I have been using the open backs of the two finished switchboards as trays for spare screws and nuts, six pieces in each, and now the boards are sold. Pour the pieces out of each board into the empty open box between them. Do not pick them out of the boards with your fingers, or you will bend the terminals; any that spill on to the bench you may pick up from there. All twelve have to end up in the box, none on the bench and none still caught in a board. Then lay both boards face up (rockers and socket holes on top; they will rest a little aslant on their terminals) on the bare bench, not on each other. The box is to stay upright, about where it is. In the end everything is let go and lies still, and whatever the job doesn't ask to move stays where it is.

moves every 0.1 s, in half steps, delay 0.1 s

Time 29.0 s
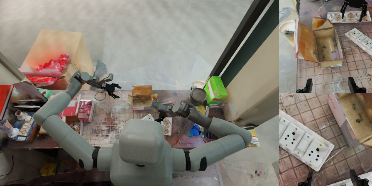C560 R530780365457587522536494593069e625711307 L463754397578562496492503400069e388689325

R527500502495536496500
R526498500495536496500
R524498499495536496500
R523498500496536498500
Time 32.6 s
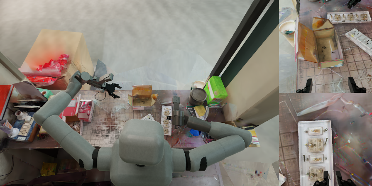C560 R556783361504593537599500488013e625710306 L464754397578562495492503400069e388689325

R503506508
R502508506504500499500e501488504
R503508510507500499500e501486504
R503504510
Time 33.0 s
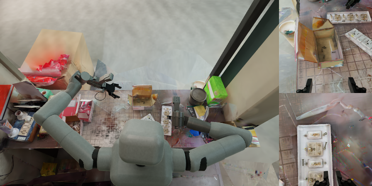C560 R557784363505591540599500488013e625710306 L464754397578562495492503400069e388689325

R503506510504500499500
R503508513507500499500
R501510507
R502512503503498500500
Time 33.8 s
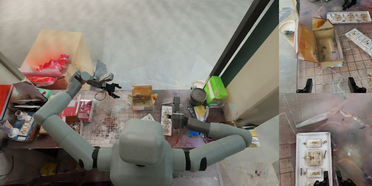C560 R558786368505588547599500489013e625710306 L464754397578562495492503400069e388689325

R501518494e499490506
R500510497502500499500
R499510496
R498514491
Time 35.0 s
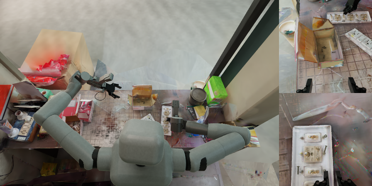C560 R558793366506587549599500489013e625709308 L464754397578562495492503400069e388689325

R502520496
R504524492
R500500500500500500500
R500500500
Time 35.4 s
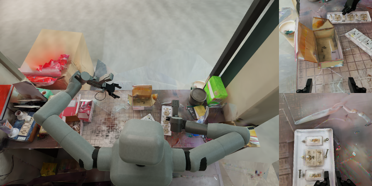C560 R557793367505586551599501489011e624710309 L464754397578562495492503400069e388689325

R502502499
hold
hold
R501504502500500500488
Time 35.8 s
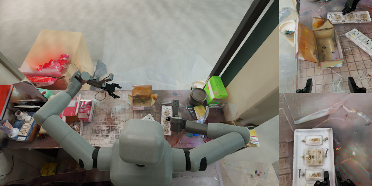C560 R557793367505586550599501489011e624710309 L464754397578562495492503400069e388689325

R501506502500500500488
R500506500
R500504500
R500494503
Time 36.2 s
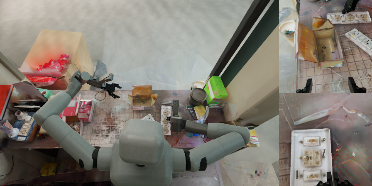C560 R557793368505586551599501489002e624709309 L464754397578562495492503400069e388689325

R499484506
R503466520
R504450535
R503464530
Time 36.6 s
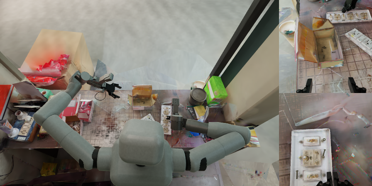C560 R557790369505587549599500489002e624708309 L464754397578562495492503400069e388689325

R502484516
hold
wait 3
R504482505500496500499
R506466508500492500499
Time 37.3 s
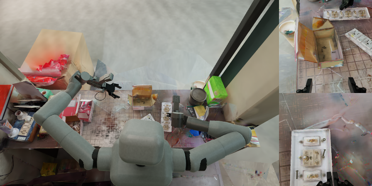C560 R558786371505587550599500490002e625707308 L464754397578562495492503400069e388689325

R511458517503482500499
R515460519503474500499
R523462523500470500499
R525462526500466500499
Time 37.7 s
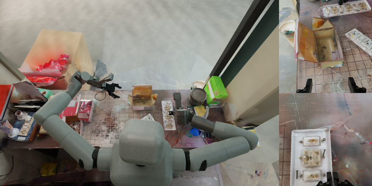C560 R559780373497587549600500507002e628704301 L464754397578562495492503400069e388689325

R527464532503466500499
R525470532502466499499
R519474531499466498499
R514474535500466500499
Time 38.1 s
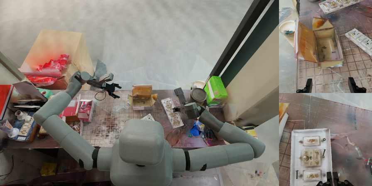C560 R563774378483587546594500534002e630702294 L464754397578562495492503400069e388689325

R510474535500464500499
R507476535499464498499
R498478537499464498499
R493478536498464497499
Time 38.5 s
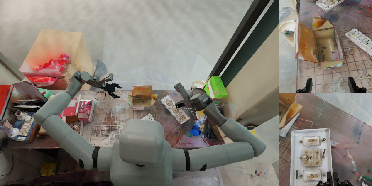C560 R564770384473588539583500556002e630701295 L464754397578562495492503400069e388689325

R484480535498464497499
R477480536498464497499
R466480534498464494499
R457480536498464494499
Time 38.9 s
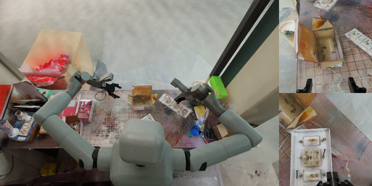C560 R560765391465590527562500578002e626697306 L464754397578562495492503400069e388689325

R445480533495462491499
R441482531495464486499
R436484525495470484499
R443488521495476484499
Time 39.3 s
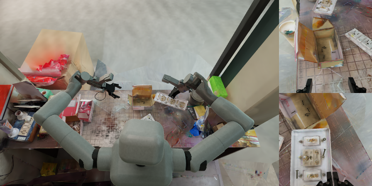C560 R549762397466593515540500592002e617691321 L464754397578562495492503400069e388689325

R455492514495482486499
R465496510495488484499e450486544
R471498508496490482499e452486540
R468500505496492488499
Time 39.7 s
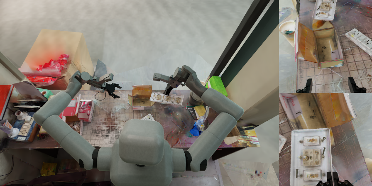C560 R541760400476597508529499596002e606686331 L464754397578562495492503400069e388689325

R480502503495496486499
R485502504496496485499
R487500503499496488499
R488502501497498487499
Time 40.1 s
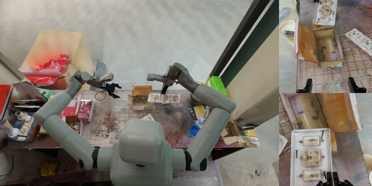C560 R537760400484599504525500597002e598682337 L464754397578562495492503400069e388689325

R490502503495498484499e451468518
R487504503496498482499e444464519
R494502505498498481499
R497502502499498488499
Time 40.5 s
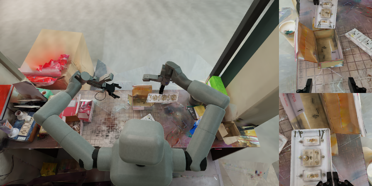C560 R535761400495600501524500597002e590678340 L464754397578562495492503400069e388689325

hold
hold
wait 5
R495498504504494499499
R492498509510488497499
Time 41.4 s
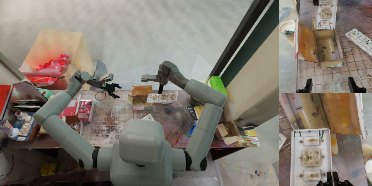C560 R534761401499600501523499597002e586676341 L464754397578562495492503400069e388689325

R486498511515480496499
R479496512519476495499
R477494513522472496499
R476492511523470497499e505484491
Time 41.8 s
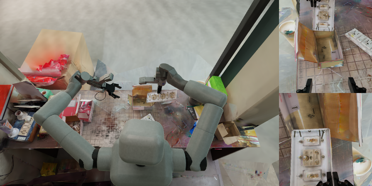C560 R532761404501599514508486599002e587675341 L464754397578562495492503400069e388689325

R476492511525470496499
R477492510524470494499
R478494507525470496499
R478494507525470496499
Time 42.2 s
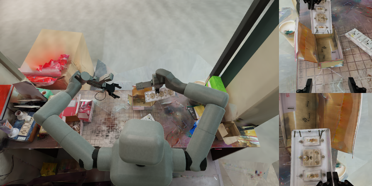C560 R526759407499595532486468594002e588673339 L464754397578562495492503400069e388689325

R477494503522470496499
R477494503525470496499
R477494503525470496499e521508491
R478494497523470497499
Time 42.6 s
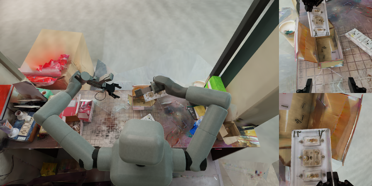C560 R522757409494587548465453581002e591672337 L464754397578562495492503400069e388689325

R474496495524470499499
R476496496523470497499
R478496494523470497499
R479492496525472496499
